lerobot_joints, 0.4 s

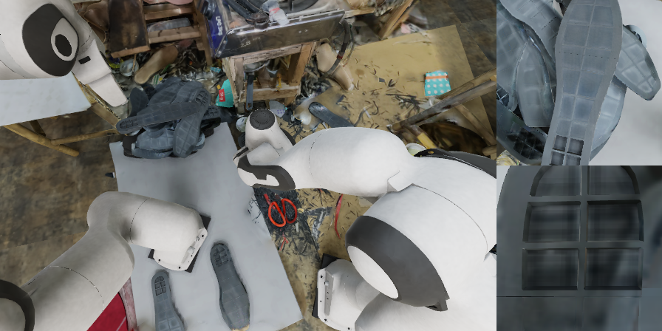R joints 52 25 -1 -127 -2 155 44, 349 131 141, 5 4 -100, 81 -58 2, 68. L joints 5 -39 26 -144 17 107 103, 294 523 445, 0 0 -100, -62 -79 0, 77. Camera 41 66 922, 30 10 -95, 30 -95 0
{"right_j1.pos": 52.3, "right_j2.pos": 25.0, "right_j3.pos": -0.6, "right_j4.pos": -126.8, "right_j5.pos": -1.9, "right_j6.pos": 155.1, "right_j7.pos": 43.8, "right_grip.pos": 87, "left_j1.pos": 4.9, "left_j2.pos": -39.3, "left_j3.pos": 25.7, "left_j4.pos": -144.1, "left_j5.pos": 16.9, "left_j6.pos": 106.7, "left_j7.pos": 103.4, "left_grip.pos": 99}

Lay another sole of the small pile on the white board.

{"right_j1.pos": 60.6, "right_j2.pos": 26.7, "right_j3.pos": -2.4, "right_j4.pos": -124.6, "right_j5.pos": -0.4, "right_j6.pos": 154.0, "right_j7.pos": 62.3, "right_grip.pos": 77, "left_j1.pos": 4.9, "left_j2.pos": -39.3, "left_j3.pos": 25.7, "left_j4.pos": -144.1, "left_j5.pos": 16.9, "left_j6.pos": 106.7, "left_j7.pos": 103.4, "left_grip.pos": 99}
